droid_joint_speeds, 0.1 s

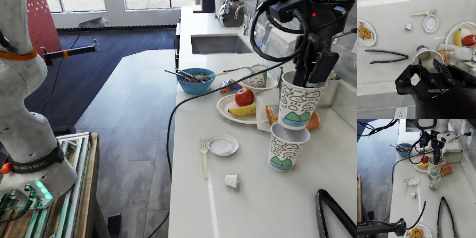R joints -14 19 -2 -85 1 106 4, 641 -179 233, 0 0 -100, 35 94 0, 46. Camera 292 -540 446, 17 82 -55, 97 -23 -4

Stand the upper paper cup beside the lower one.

[-0.04, -0.01, -0.01, -0.01, 0.00, 0.00, -0.05, 0.47]
